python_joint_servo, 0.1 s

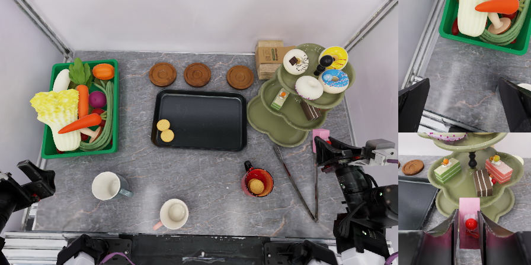R joints -21 48 22 20 -29 0, 318 -334 214, 98 16 -8, 16 -99 -5, 24. L joints 40 42 52 -49 15 13, 195 420 222, 73 28 -62, 35 -94 0, 92. Camera 150 2 766, 31 0 -95, 2 -100 0
right.servo_j([-0.361, 0.837, 0.388, 0.358, -0.507, -0.003])
right.gripper.move(0.024)
left.servo_j([0.705, 0.740, 0.900, -0.858, 0.265, 0.220])
left.gripper.move(0.092)

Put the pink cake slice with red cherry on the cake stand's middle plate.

right.servo_j([-0.361, 0.824, 0.388, 0.378, -0.566, -0.029])
right.gripper.move(0.013)
